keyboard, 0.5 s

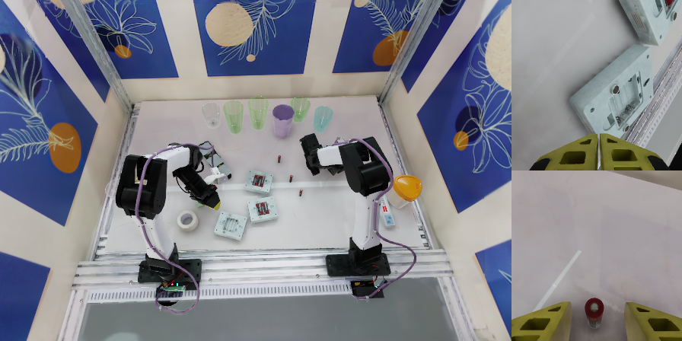R 337 942 619, 76 50 42, 49 -2 -87, 34. L -149 912 400, 53 75 -40, 60 -66 -45, 0. Camera 971, -1 86 52, 100 1 0

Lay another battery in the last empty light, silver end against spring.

-
